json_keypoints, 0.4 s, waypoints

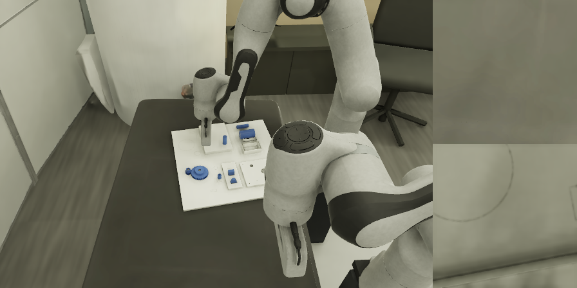R 465 -355 32, 0 0 -100, -4 -100 0, 29. L 318 245 304, -6 3 -100, -1 -100 -3, 77. Camera 469 584 919, -3 -71 -71, -100 4 0
{"right": {"points": [464.4, -354.8, 151.7, 465.5, -330.0, 31.7, 463.8, -379.2, 31.6]}, "left": {"points": [325.2, 242.2, 423.6, 317.6, 196.6, 302.6, 319.0, 294.1, 305.1]}}

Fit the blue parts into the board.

{"right": {"points": [462.3, -354.2, 154.7, 463.7, -328.3, 34.7, 461.8, -379.7, 34.6]}}
